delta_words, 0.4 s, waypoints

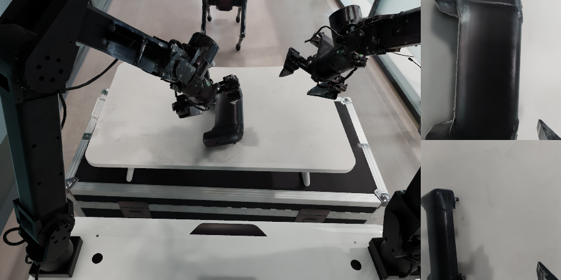R 221 469 603, -37 80 48, 86 48 -14, 86. L 22 516 569, 39 81 44, 90 -43 -1, 88. Camera 619, 1 75 66, 100 -1 0

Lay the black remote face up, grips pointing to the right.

R left 5 up 4 tipaway 1 ccw 2 tipleft 1 open 1 L right 14 down 14 away 6 tipaway 1 tipleft 5
